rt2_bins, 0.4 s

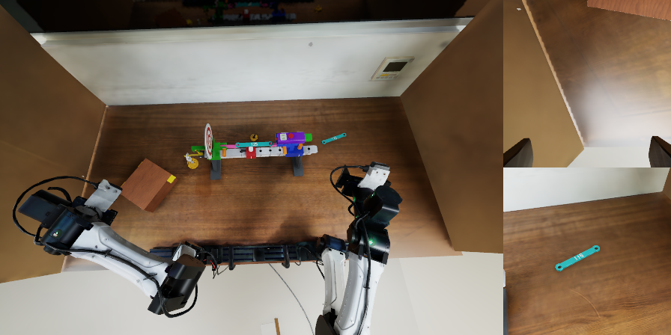R 243 -330 288, 87 -30 -39, -31 -95 5, 92. L 140 496 292, 26 47 -84, -35 -77 -54, 62. Camera 40 22 909, 35 0 -94, -3 -100 -1

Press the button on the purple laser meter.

0 128 128 128 128 128 128 0 128 128 128 128 128 128 82
